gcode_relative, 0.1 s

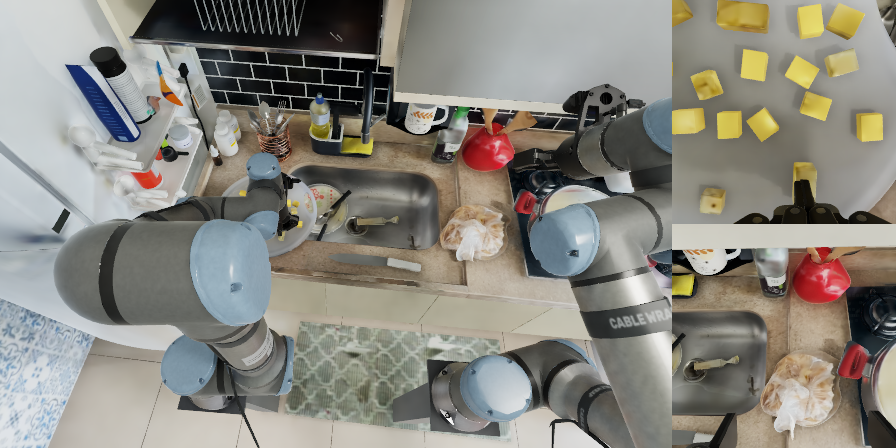R 377 -363 431, 50 1 -87, -1 -100 -2, 88. L 410 208 38, 1 0 -100, 0 -100 0, 1. Camera -99 10 970, 51 3 -86, 7 -100 1

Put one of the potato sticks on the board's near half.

T2 G91 G1 X0.1 Y0.0 Z5.6 A0.0 B0.0 C0.0 S25.0
